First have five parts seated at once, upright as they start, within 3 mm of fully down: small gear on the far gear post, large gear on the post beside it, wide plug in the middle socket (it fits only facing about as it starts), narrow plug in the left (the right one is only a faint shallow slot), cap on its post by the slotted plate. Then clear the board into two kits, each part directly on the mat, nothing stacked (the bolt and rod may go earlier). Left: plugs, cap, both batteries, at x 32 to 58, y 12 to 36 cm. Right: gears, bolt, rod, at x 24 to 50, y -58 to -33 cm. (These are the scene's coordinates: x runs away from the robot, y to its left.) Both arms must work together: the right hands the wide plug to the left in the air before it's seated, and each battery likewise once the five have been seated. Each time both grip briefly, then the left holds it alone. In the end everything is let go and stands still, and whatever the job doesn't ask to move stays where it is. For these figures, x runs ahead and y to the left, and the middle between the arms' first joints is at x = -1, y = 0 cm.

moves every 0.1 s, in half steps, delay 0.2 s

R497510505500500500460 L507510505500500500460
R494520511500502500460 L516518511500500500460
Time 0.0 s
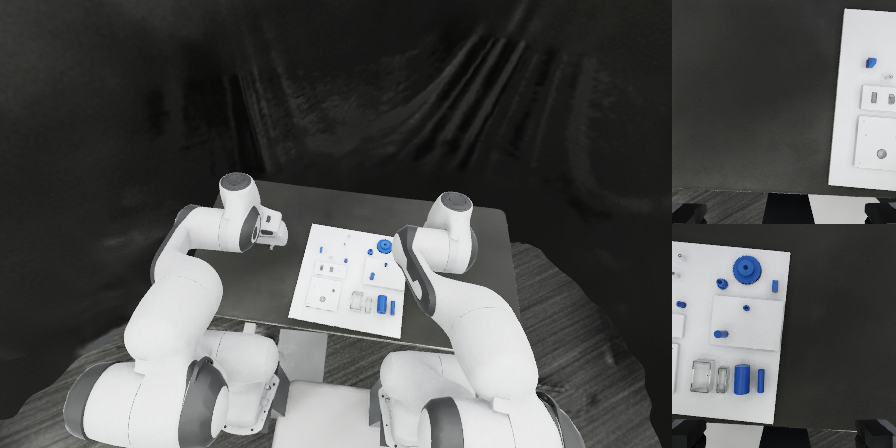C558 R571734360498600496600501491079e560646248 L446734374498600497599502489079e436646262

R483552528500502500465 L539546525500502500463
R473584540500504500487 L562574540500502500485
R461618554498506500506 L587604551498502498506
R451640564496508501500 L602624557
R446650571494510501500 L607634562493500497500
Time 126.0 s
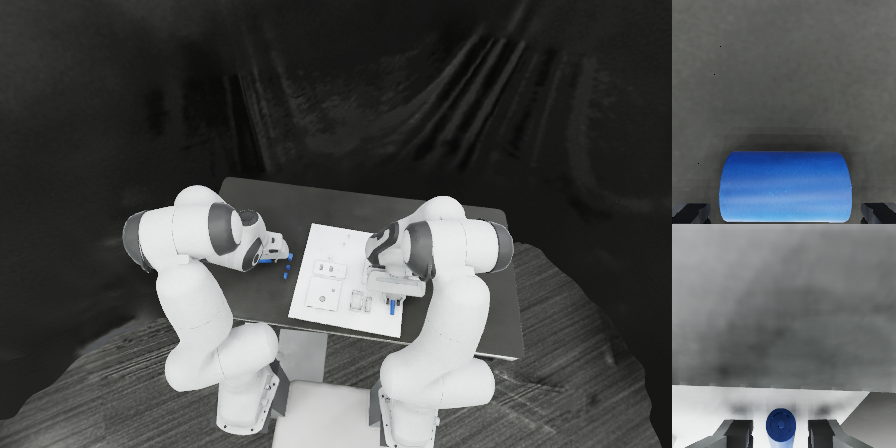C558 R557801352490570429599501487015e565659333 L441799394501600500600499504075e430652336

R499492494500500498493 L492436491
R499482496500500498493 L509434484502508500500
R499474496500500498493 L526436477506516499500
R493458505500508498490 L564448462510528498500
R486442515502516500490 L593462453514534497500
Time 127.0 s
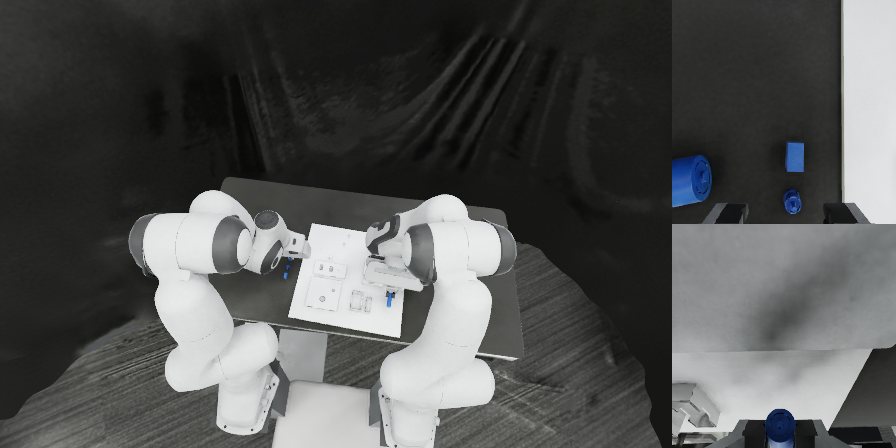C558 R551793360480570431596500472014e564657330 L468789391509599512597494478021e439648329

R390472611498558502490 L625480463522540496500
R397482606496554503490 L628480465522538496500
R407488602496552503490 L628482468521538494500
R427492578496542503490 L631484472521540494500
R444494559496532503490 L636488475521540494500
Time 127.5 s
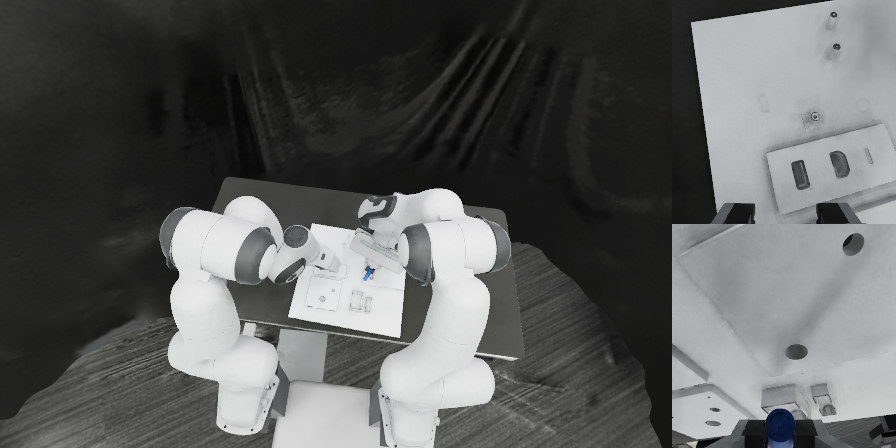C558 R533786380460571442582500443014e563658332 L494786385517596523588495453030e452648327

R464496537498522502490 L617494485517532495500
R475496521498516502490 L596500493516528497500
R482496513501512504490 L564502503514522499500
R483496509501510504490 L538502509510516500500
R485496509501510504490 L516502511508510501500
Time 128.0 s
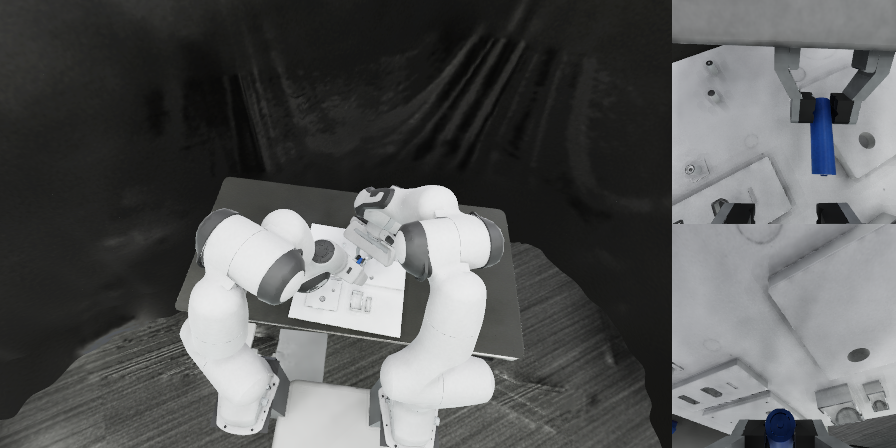C558 R528786386454570446576499435014e562661335 L518784379527592528576497435030e465650323

R485496509501510504490 L502500512504506501500
R489496506500508502490 L494498511
R493498505 L491498508
R498500502 L491498508
R500500502 L491498508
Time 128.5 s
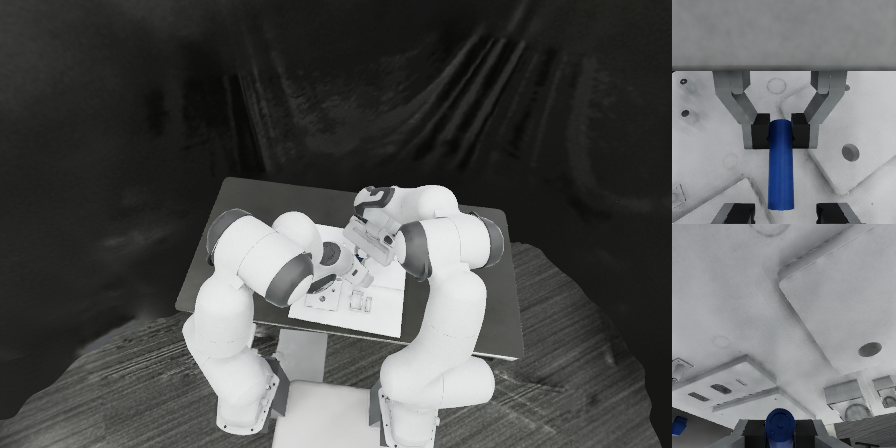C558 R526786387451570447574500432014e562661335 L521784380528591529573498432030e468651324

L493498507
L494498503
L496498501
hold
hold
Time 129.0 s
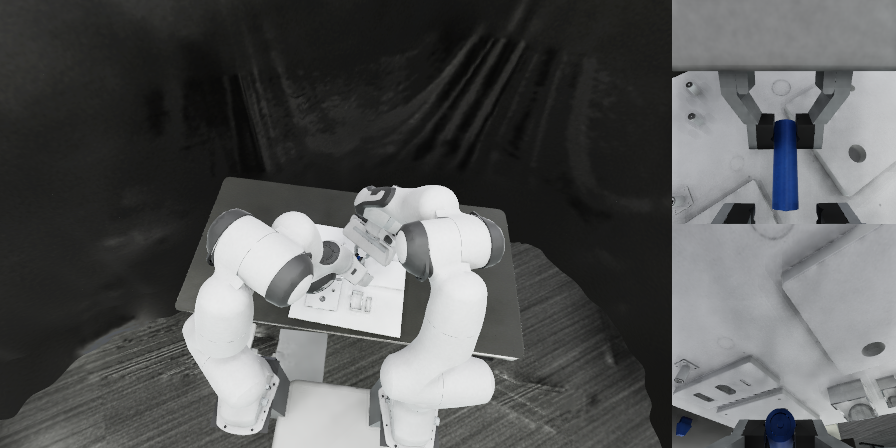C558 R526786388451570448573500432014e563661335 L520784381528591529573500432030e468651324

hold
hold
hold
hold
hold
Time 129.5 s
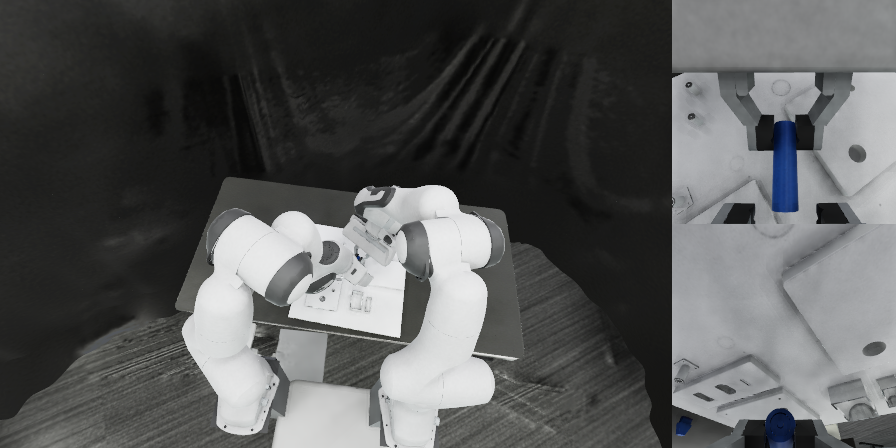C558 R526786387451570448573500432014e563661335 L520784381528591529573499432030e468651324

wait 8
L505502505
L510506510
L515510516
L520514521
L523514524
L523518524
L520520521
L518520519
L515520516
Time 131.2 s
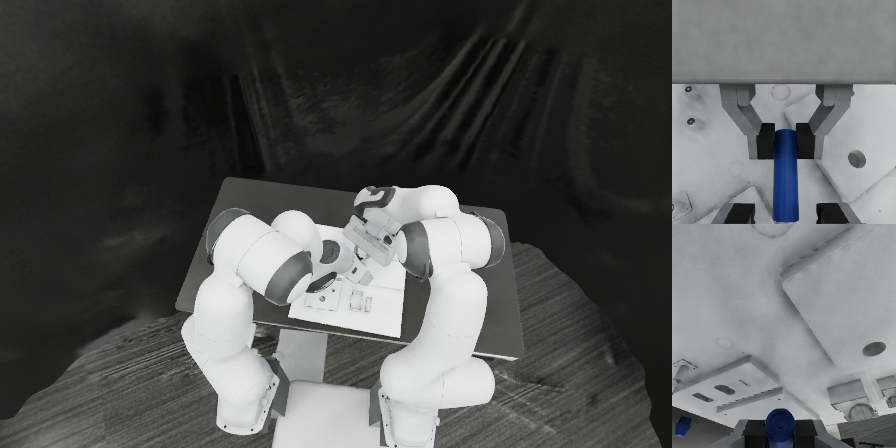C558 R526786387451570448573500432014e563661335 L521784382529591530573499432030e468651324

L515518516
L513518516
L513516516
L513516514
L510514508
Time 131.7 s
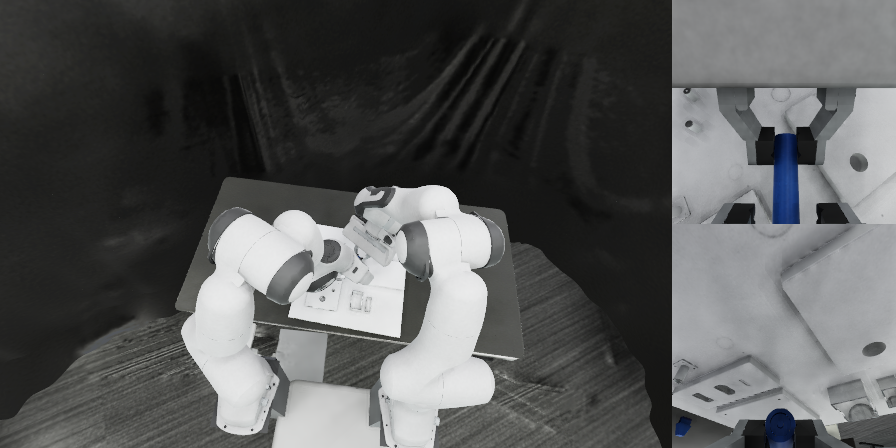C558 R526786387451570448573500432014e563661335 L522785383529591530573499432030e469652325

L505508503500498502476
L502502500500498502476
L500496498500498500492
L500496498500498500493
L500496498500498500493
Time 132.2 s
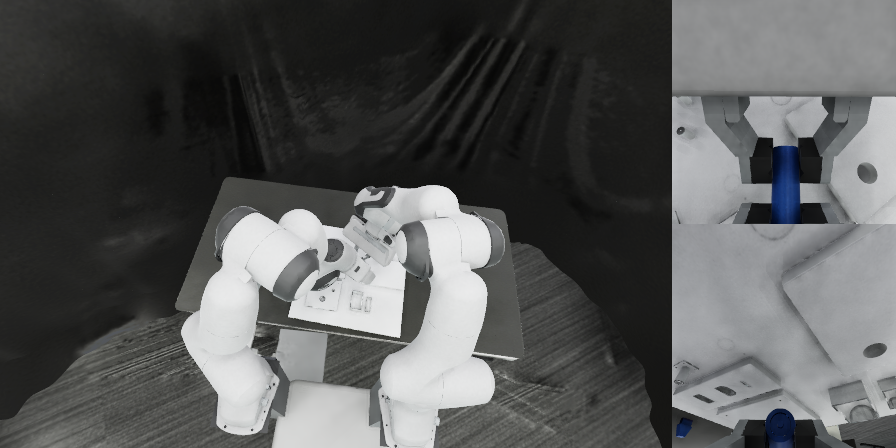C558 R526786388451570448573500431014e563661335 L523787384528591529573500431014e471654327

L500496498
L500496498
L500496498
L500496498
L500496498
L500496498
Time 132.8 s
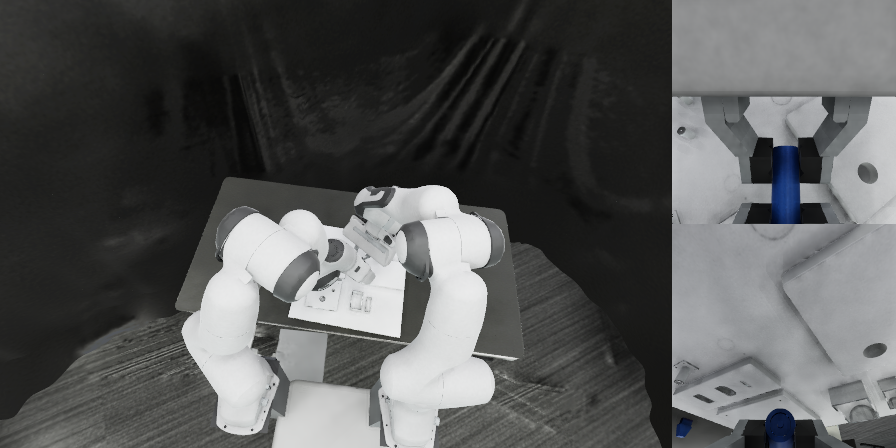C558 R526786388451570448573500431014e563661335 L523787384528591530573500432014e471654327

L500496498
L500496498
L500496498
L500496498
L498496498
L498496498
L498496498
L498496498
L498496498
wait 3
R502502500500500500517
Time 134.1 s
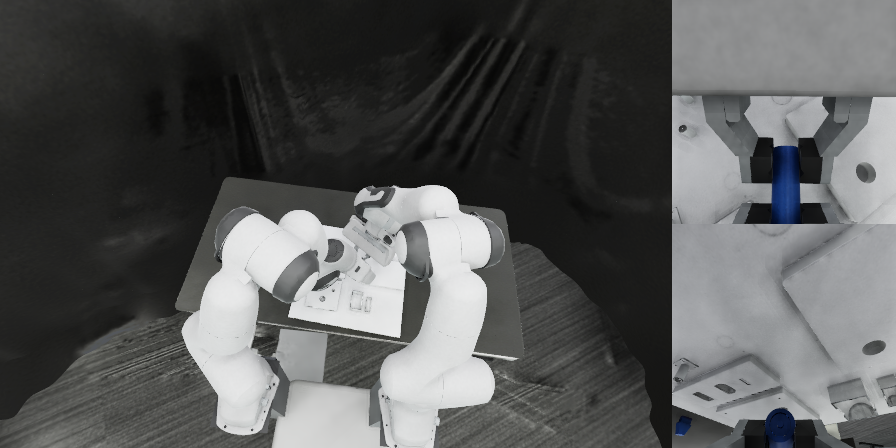C558 R526785387451570448573500432014e563660335 L523786384528591530574500432014e471654326

R502502500500500500517
R502502502500500500516
R503502504
R503502506 L498504498
R503502506 L498506498
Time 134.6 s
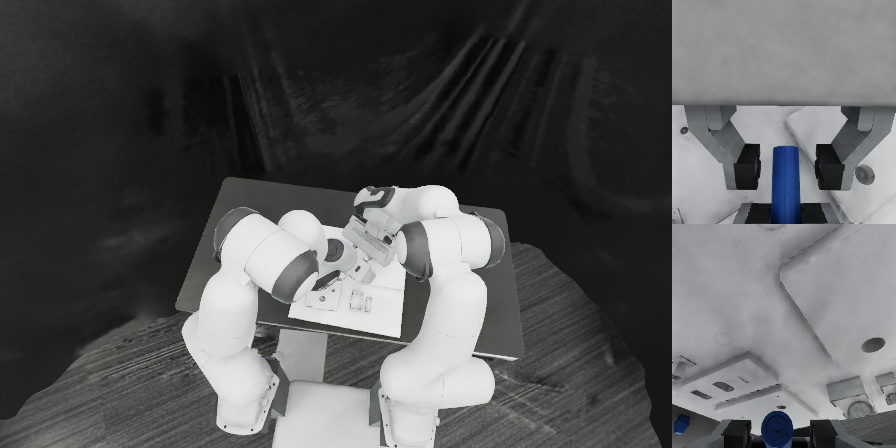C558 R526785387451569447573500432031e563660335 L523786384528591530574499433014e471653326

R503502506 L498506498
R503502506 L498506498
R508496509 L492504491
R510490512 L487502484
R515482518 L477500476
R518474523 L472494470
R523464526 L452490482502496500490
R528456530 L435490498504488499490
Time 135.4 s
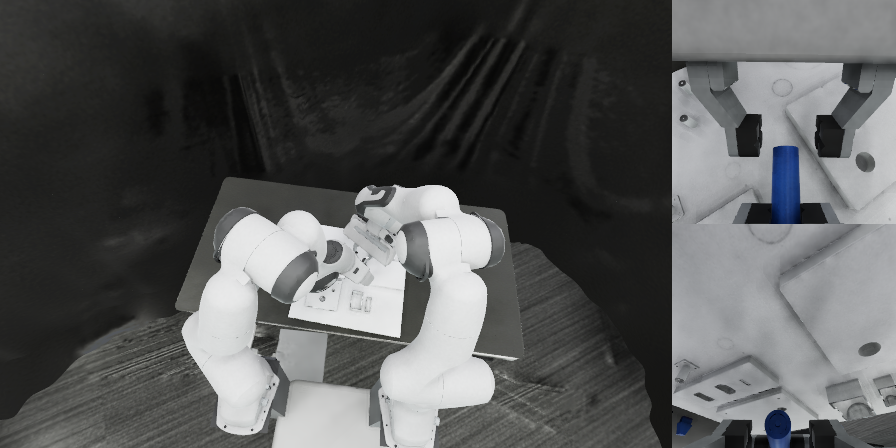C558 R528784389451570448573500432031e563660334 L520787381527592529574499433014e470653326

R533448535 L406492531504478499490
R538444540 L386496557504472499490
R530452533 L374500576504468497490
R523462526 L368502589504464497490
R513476514 L366504591504464497490
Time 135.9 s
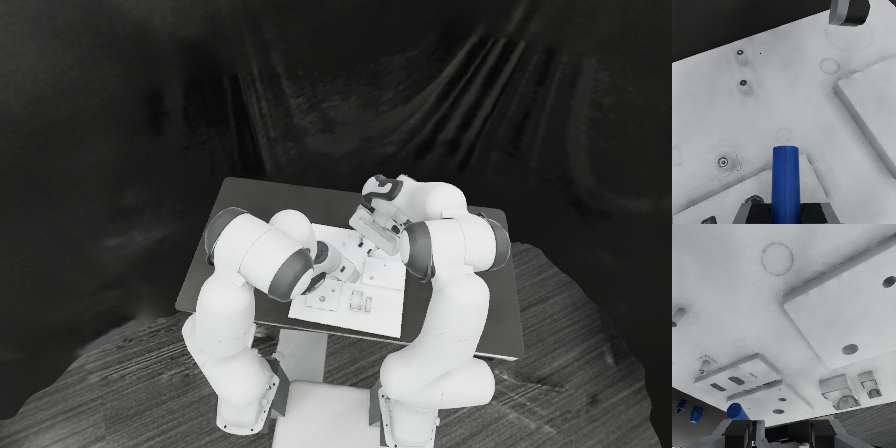C558 R534776395451570449573502432031e565659333 L501788389520592533585500447014e465652327

R505488507 L368508591504466497490
R500494502 L374512592504466497490
R500494502 L377516598504466497490
R500494502 L381524603504464497490
R500494502 L381530607504464497490
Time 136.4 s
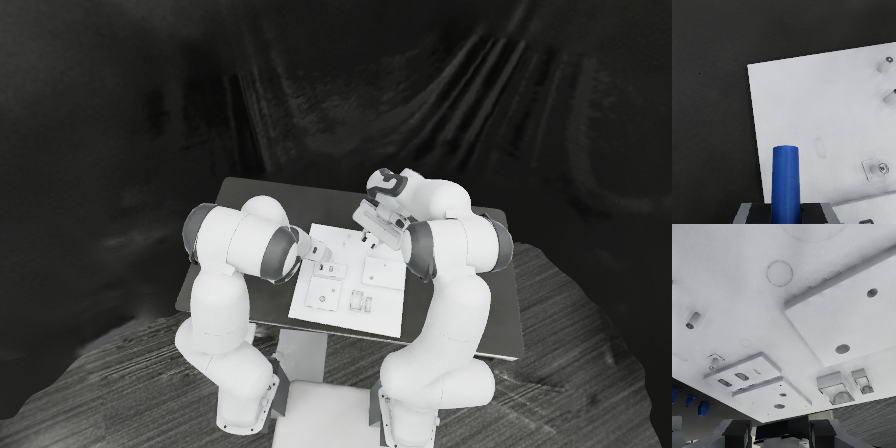C558 R535774397451570449574502432031e565659333 L477787402512592537595501468014e457653334

R500496502 L392550601502466498490
L405568593500468498490
L443576567500476498490
L476580547500484498490
L502570532502492498490
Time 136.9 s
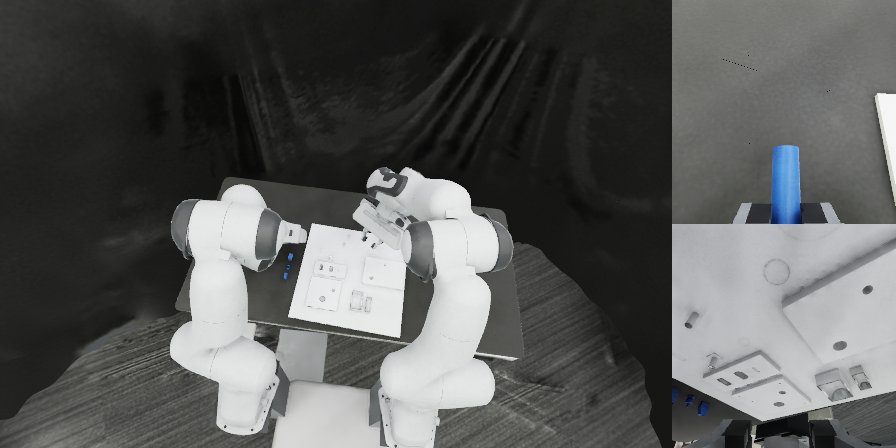C558 R535773397451570448573500432031e565659333 L453793417503592540600501492014e451658344

L511558526
L510540523
L510526523
L510516521
L510510521
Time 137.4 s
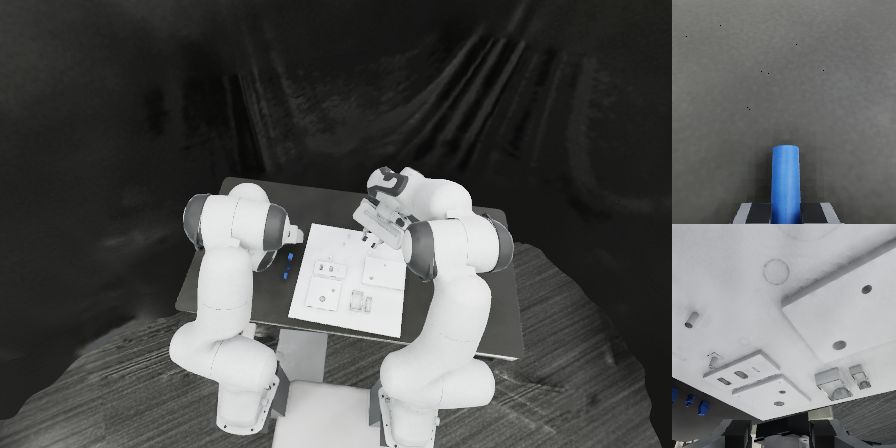C558 R535773397451570448573500432031e566659333 L453800418502592539600501494013e452664350

L509510519
L509510519
L509514515
L506518511
L503514506500500500517
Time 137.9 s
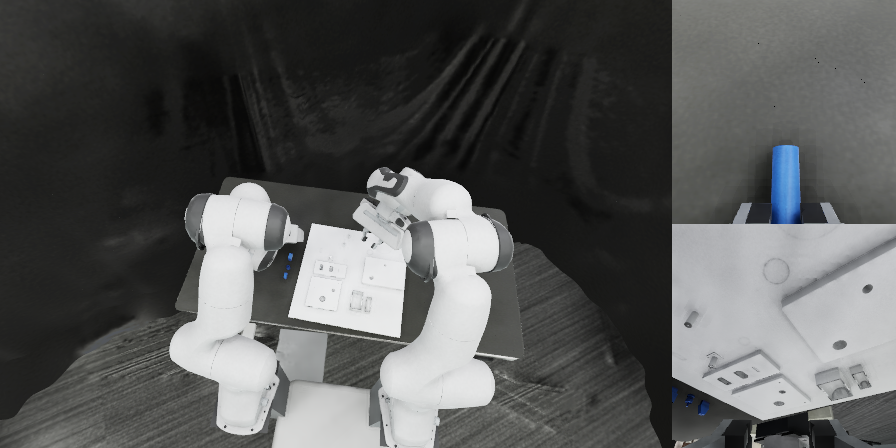C558 R535773396451569447573500432031e566659333 L453800420502592540600500494014e453665351

L500508502500500500517
L500502502500500500516
hold
L498496500
L498496498
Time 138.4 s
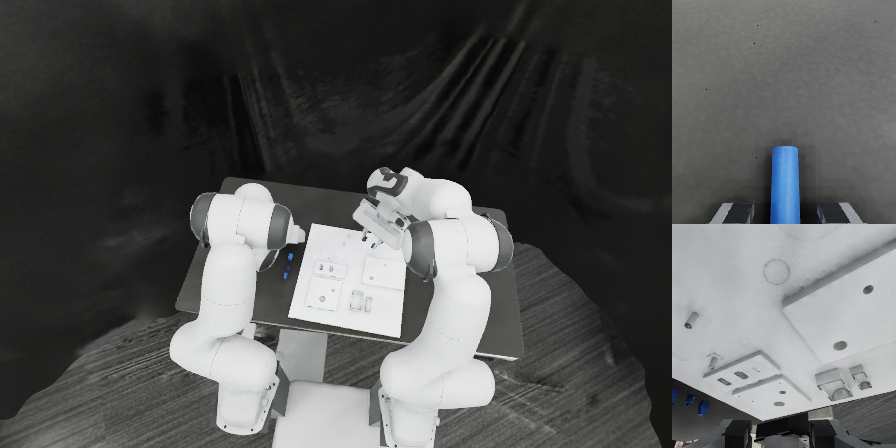C558 R535773397451569448573500432031e566659333 L454803421502591540600500494029e453667353

L498496498
L498496498
L497492496
L499490494
L499476494
L499464494
L499430494
L496402491
L495402483
L493410475
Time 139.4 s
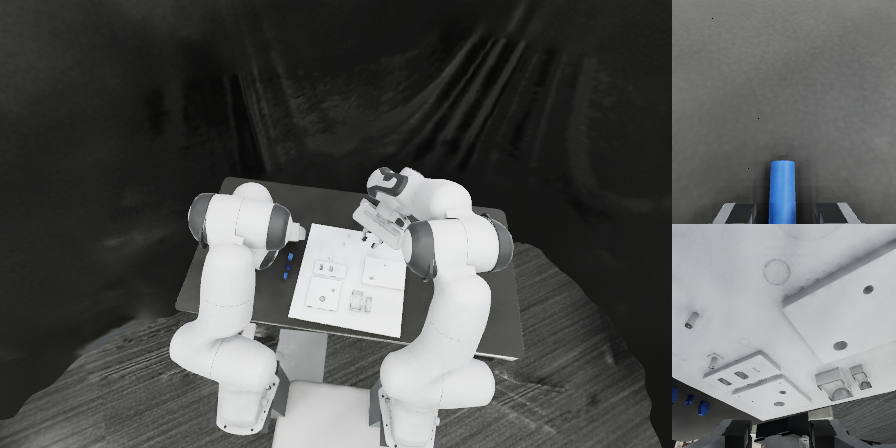C558 R535773397451569448573500432031e566659333 L455798423503591542600499495029e453664350

L492438469494502501500
L492466469494504501500
L493486471494506501500
L491496473494506501500
L492498477494506503500
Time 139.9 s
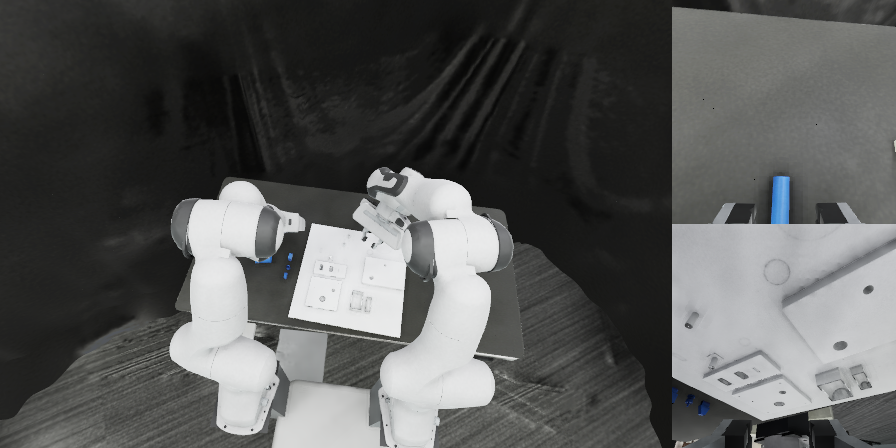C558 R535773397451569448573500432031e566659333 L455787423503590543600499496029e450656342

L490496479494506503500
L491492483496504503500
L494490487
L497490492
L499494496
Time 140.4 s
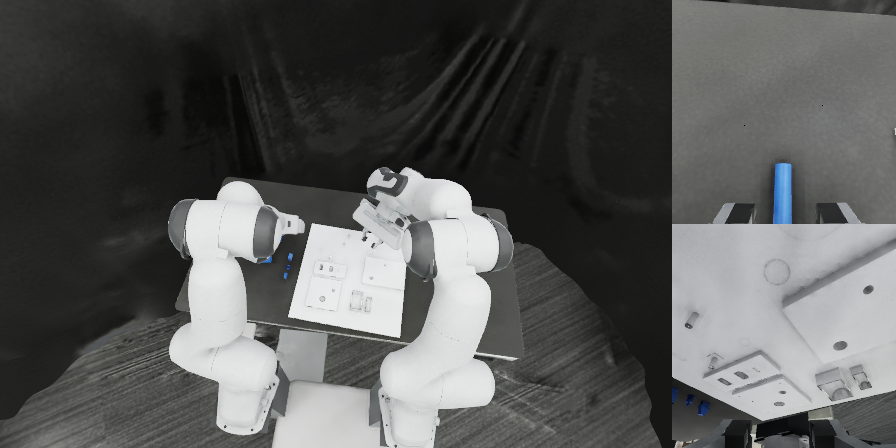C558 R535773397451569448573500432031e566659333 L454787421503591541600499495029e449656341

hold
hold
L500504502
L500504502
L500504502
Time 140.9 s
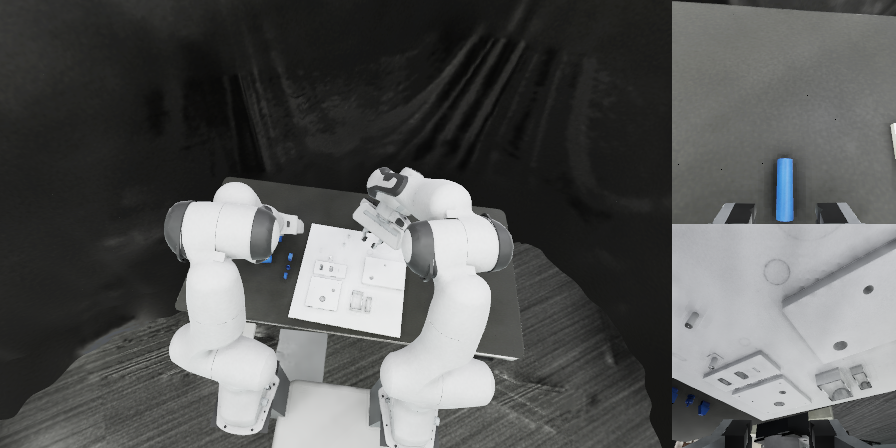C558 R535774397451570448573500432031e566659333 L454786420503591540600500494029e448654340

L500504502
L500504502
L500504502
L500504502
L500504502
L500504502
L500504502
L500504502
L500504502
hold
hold
hold
L501500504
L501498504
L501498504
L501498504
L501498504
L501498504
L503500504
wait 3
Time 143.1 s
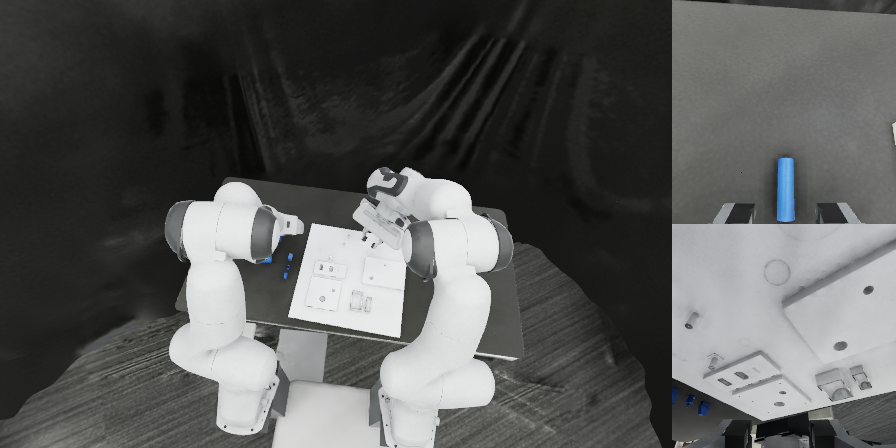C558 R535774397451570448573500432031e566659333 L454786420502591541600500494029e448655340

hold
hold
hold
hold
hold
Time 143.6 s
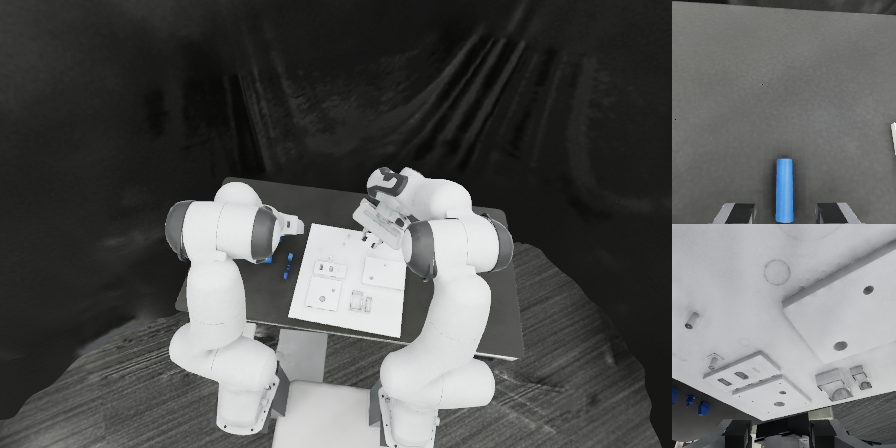C558 R535774397451570448573500432031e566659333 L454786420503591541600500494029e448655340

done
